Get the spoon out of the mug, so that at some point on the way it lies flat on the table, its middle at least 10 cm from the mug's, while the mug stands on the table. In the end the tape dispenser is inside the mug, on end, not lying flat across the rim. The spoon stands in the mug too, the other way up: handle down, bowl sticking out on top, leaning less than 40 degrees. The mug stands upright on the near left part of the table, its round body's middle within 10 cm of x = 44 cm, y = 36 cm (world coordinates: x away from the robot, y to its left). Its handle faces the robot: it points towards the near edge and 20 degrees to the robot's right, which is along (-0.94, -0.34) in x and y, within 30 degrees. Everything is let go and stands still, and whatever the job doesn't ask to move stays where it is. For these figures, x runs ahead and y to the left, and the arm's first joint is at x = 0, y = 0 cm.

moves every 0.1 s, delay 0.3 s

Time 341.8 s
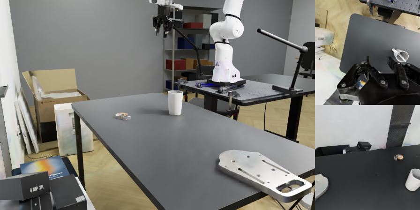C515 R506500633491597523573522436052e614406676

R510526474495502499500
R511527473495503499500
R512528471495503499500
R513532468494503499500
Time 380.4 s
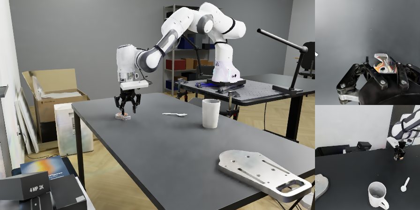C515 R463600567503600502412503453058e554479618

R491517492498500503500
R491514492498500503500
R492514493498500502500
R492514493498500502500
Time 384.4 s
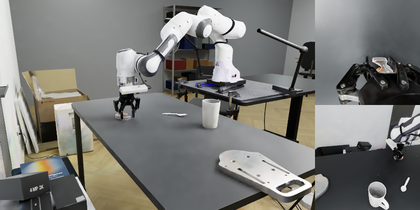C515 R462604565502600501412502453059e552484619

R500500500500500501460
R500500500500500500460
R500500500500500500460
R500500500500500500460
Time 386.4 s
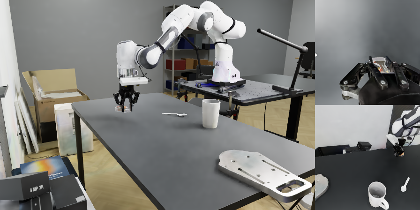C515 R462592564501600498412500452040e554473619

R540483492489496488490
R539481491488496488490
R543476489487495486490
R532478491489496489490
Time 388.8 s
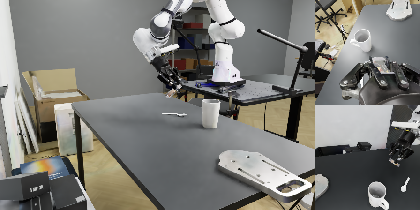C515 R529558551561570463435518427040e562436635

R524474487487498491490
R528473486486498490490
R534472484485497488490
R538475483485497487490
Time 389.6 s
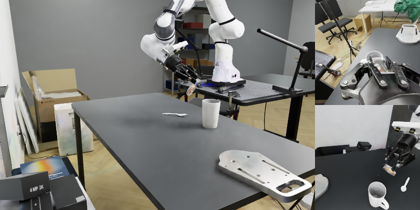C515 R552550547576550458445517418040e563435636

R512488484489500492490
R510489484489500492490
R508490484490501492490
R504491484490501493490
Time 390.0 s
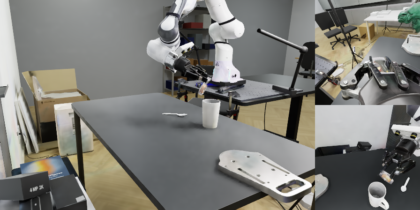C515 R564548546582539458450515415040e563435636

R501491484491502493490
R499490484491502494490
R498489485491502494490
R498489485491502494490
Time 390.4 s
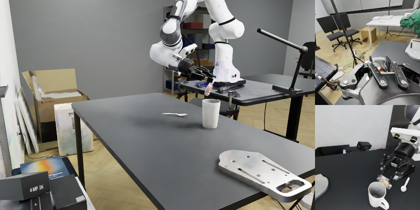C515 R569549545584535459452514413040e563436635

R498489485492502494490
R495489485492502495490
R492489486493502496490
R490489486493503496490
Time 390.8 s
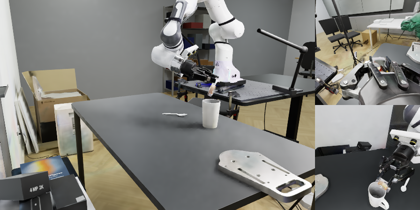C515 R573549544586531459453513412040e562437635

R489489486493503497490
R489489486494503497490
R489489486494503497490
R489491488495502497490
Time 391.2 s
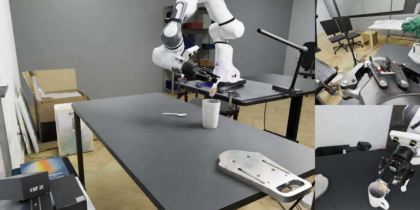C515 R574549544586530459454513412040e562437635

R490494491496502498490
R493498493498501498490
R497501495
R501501497
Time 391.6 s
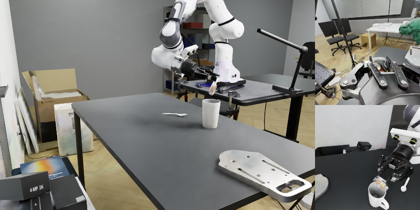C515 R572546542586526456452510413040e561438636

R502501498
hold
hold
hold
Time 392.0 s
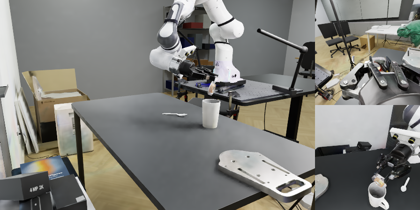C515 R570546540586524455452509413040e559440636

hold
R501512501
R501524501
R501535501
R499545501
R498547500
R497544500
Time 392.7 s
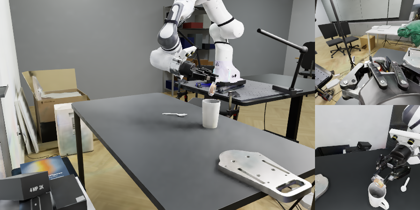C515 R571548540586523455452510413040e558441635

R497538500500499503490
R496527500500499503490
R497522501500498504490
R497519501500498504490
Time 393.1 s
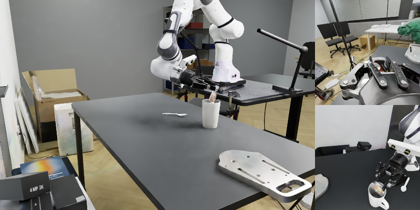C515 R572558540586522454451511413040e555448632

R497519502500498504490
R498520503501498504490
R498521504501498504490
R498521504501498503490
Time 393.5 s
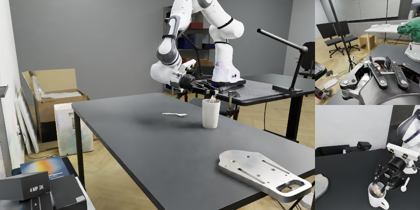C515 R571563540586522454451510413040e553452631

R499521504501498503490
R499518504501498504490
R499515504500498504490
R499512504500498504490
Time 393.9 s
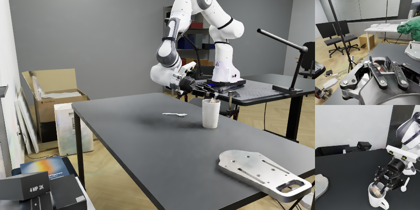C515 R571566539586522454451510414040e552454630

R498510504501498504490
R498510504501498504490
R498510505501498504490
R500509505501498503490
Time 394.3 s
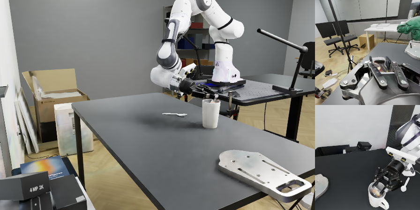C515 R571567539586522453451510414040e552455630

R500506504501498502490
R501504503
R500502502
hold
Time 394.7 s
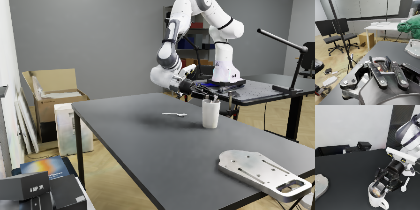C515 R571569540585524454451509413040e552455629

hold
hold
R500499500500500500514
R500499500500500500507
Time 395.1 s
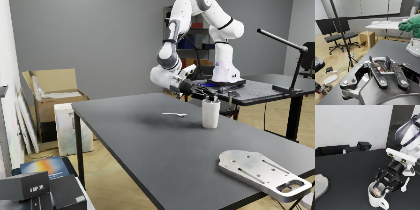C515 R571570540586525455452509413040e552455629

R500499500500500500507
hold
hold
hold
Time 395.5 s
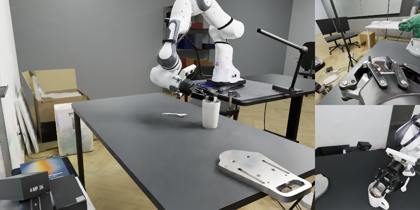C515 R571570541586525455452509413049e552455629

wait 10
R494485504
R489471507501499502500
R482468516504499509500
R477468525508498516500
R478475532511499521500
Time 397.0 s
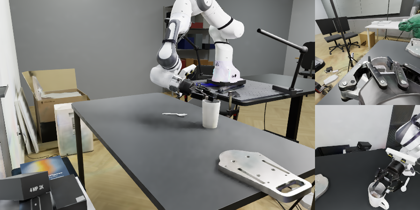C515 R570570540586526455452509413047e553454630

R481483535513499524500
R486489536514499525500
R489494536514499526500
R489497536514499526500
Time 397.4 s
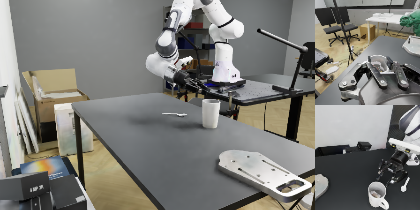C515 R561563544582540459453505412047e557445633

R489499536514499526500
R488502536513499525500
R487504536513500525500
R486508536513500525500
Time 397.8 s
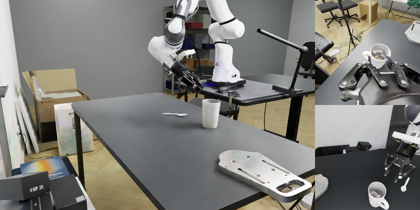C515 R555562552569565467455503411047e566433635

R486512536513500525500
R487516535512500525500
R488520534512500525500
R488525534512500525500
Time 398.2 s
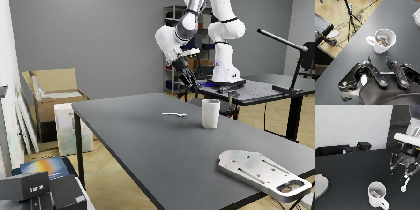C515 R549565560549584478457502410047e575426636

R488529534511500524500
R488530532510500523500
R489529529509500520500
R490528525508501517500
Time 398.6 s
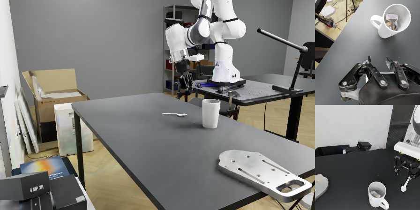C515 R542574568522597491459501409047e581424634

R493521518506502511500
R493518516505502510500
R492515515504502509500
R492514515504502509500
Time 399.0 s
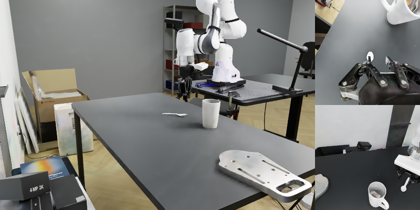C515 R540580573505600498461500408047e585426629

R494513515504502508500
R495512514504502507500
R495511514503502506500
R495511514503502506500
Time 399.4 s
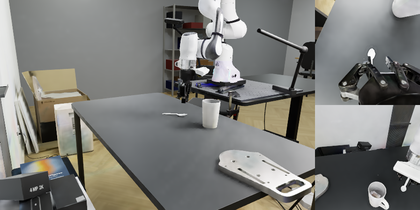C515 R538584575496600502462500407047e587428625

R495510514503502506500
R496508513502503505500
R497505512502503504500
R498503511501503503500
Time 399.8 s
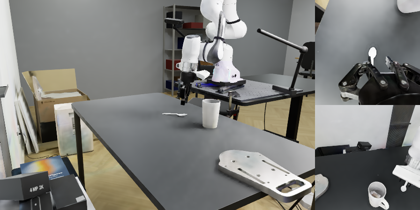C515 R537587576491600504463501407047e589430621

R498502510501503502500
R498501510500503502500
R498501510500503502500
R499501509
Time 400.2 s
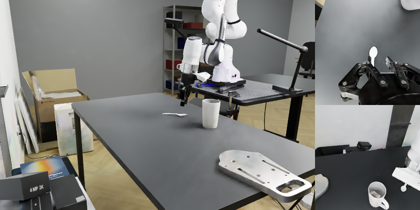C515 R536589577488599505463501407047e591432619

R500501506
R501500503
hold
hold
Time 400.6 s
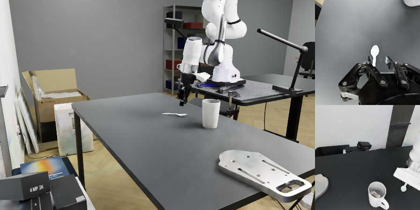C515 R536589579487599506461500408047e591432619

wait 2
R500511500500499499500
R501521500
R502528499500498499500
R502529498
R500528497
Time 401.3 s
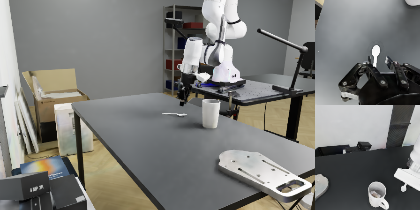C515 R536590580486599506460500408047e591433618

R497523494
R495520492
R495517492
R495516492
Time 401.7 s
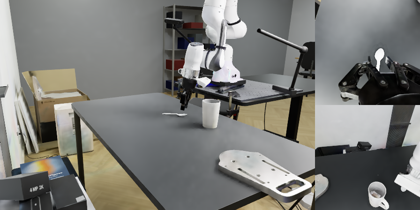C515 R537596582486599507462501408047e590436616

R496514492
R497514492
R497514492
R498512492
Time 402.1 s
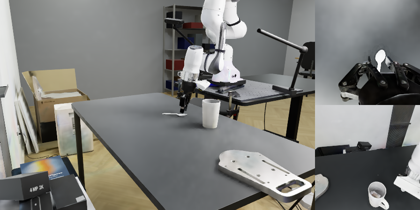C515 R536600582486599507462501408047e588439614

R498510493
R498508493
R498507493
R498506492
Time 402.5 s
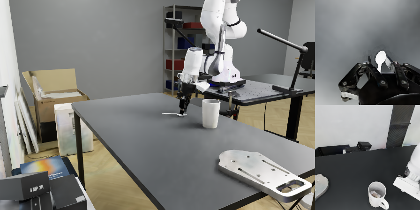C515 R536602582486599507462501408047e588441613

R498506492
R498505494
R498504497
R499503499
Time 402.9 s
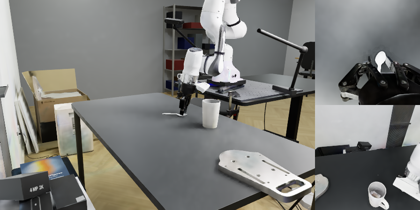C515 R536602581486599506462501408047e587441612

hold
R502500500
R502499500
R502498501
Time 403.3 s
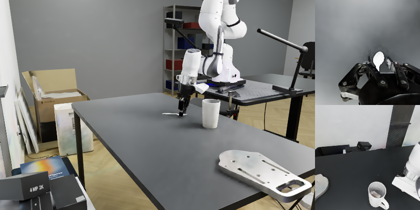C515 R535604580487599505462500408047e585442612

R501498501
R501498501
R501498501
R501498501
R501498501
R501498501
R501498500
R501498500
R500498500
R500498501
R499498501
R499498501
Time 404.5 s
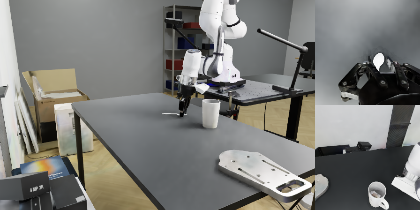C515 R536604580488599506462500408047e585443612

R499498501500500501460
R500498501500500501460
R500498501500500500460
R501499501500500500470
R501499501500500500470
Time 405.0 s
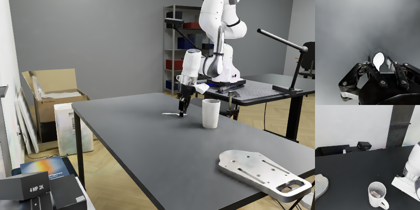C515 R536604580487599506462500407038e585443612

R501499501500500500470
hold
hold
R501499502
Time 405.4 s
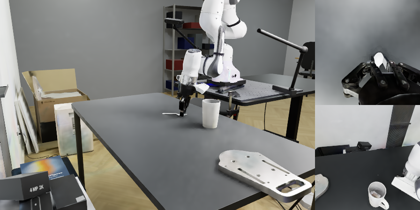C515 R536604580487599506462500407030e586443612

R501500502
R501500502
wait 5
R500483499
R500465499
R504448495497500493490
R509437492494500486490
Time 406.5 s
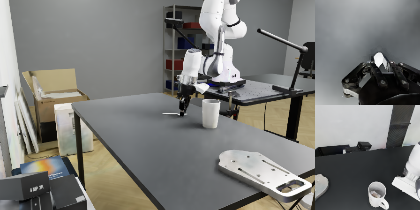C515 R536603580487599506462500407030e586440614

R511437489490501480490
R510441487487501476490
R508448486486501475490
R508454485486501475490
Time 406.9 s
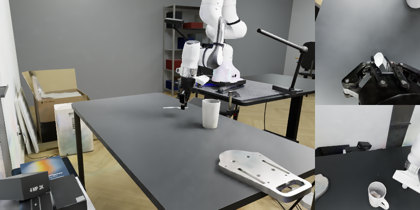C515 R537591578494600504461501408030e587433620

R508458481487501475490
R507460475487501476490
R506460471486501476490
R505459470486502475490
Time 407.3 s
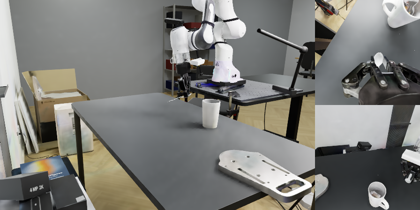C515 R541575577520598492460500408030e581423637

R504459470486502475490
R502459471485502475490
R501461470485502475490
R501463469485503475490
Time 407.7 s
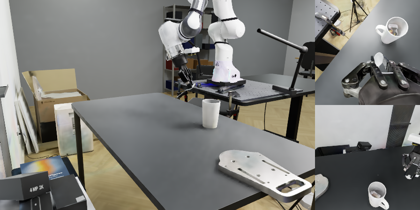C515 R546562572544588481459501409030e578420644

R501468467486503475490
R501473465486503475490
R502480462486502474490
R502484460485502474490
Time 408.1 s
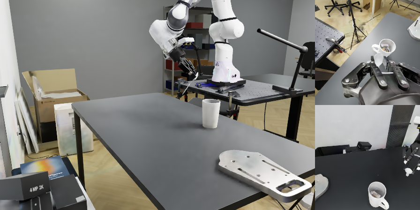C515 R551548567564570470457500410030e575421647

R503492458486503475490
R502498459487503477490
R500502462488503480490
R498503466490502483490
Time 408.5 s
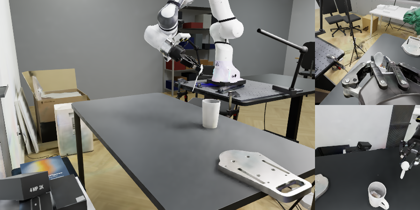C515 R556538560579548462456501410030e568425646

R495503471491502486490
R493502474492503489490
R491502477493503491490
R491501479494503492490
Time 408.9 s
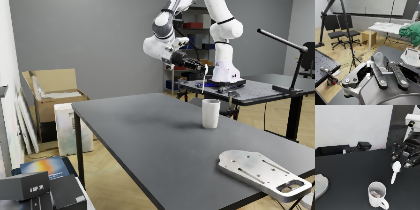C515 R561538552586530458456501410030e561432643

R491501480494503492490
R491501481494503492490
R490502482494503492490
R489503484495503493490
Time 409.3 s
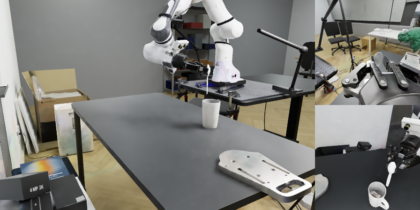C515 R563538548587522457455501411030e558436641

R487503486496503495490
R486503488496503496490
R486502489496503497490
R486502489496503497490
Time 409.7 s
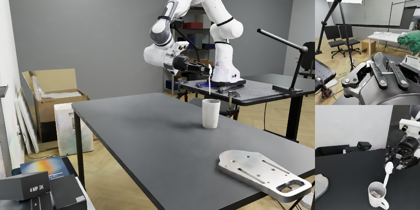C515 R564537546588516456455502411030e556439641

R487502489496503497490
R488503491497502497490
R492505494498501498490
R496504497
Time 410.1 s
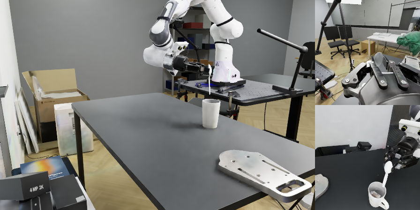C515 R563537545588515455455501411030e555440641

R500503499
R502500500
R503498501
R502498502
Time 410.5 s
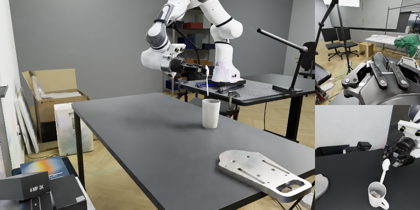C515 R560538543587512453453500412030e552443641

R502499502
R502499503
R502499503
R502499503
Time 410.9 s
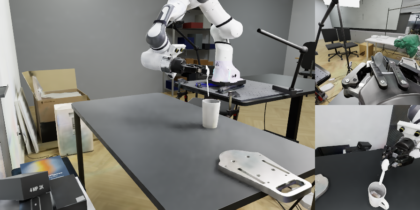C515 R560538543588511453453500412030e552444641

R502499503
R502500503
R502501503
R503502503
R502503504
R502503504
R501502503
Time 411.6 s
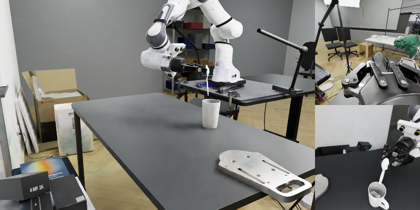C515 R560537543588512453453499412030e552444641

R500501502
hold
hold
hold
